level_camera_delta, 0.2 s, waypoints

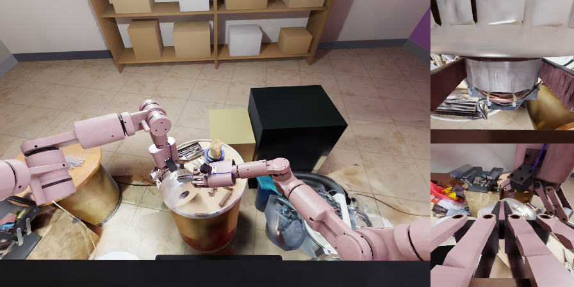R -122 618 369, -93 37 9, 10 0 100, 0. L -174 699 423, 4 100 -7, -81 -1 -59, 81. Base. Camera 779, -1 76 65, 100 1 0

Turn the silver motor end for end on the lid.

R498500497500500500500 L502500502500504500488 B500500501
